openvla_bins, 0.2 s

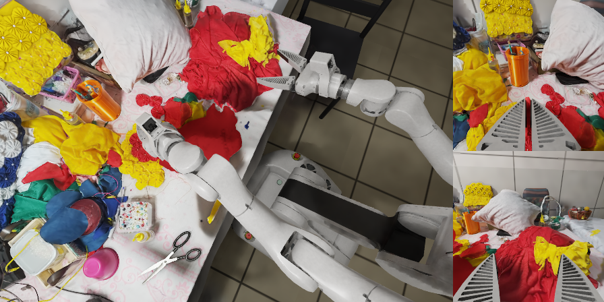R 144 -282 816, -79 -41 46, 56 -80 24, 119. L -271 -86 791, -60 -36 71, 67 -71 21, 8. Base. Camera 866, 0 -29 -96

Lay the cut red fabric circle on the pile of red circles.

128 128 128 128 128 128 253 134 114 137 128 128 128 0 128 128 128
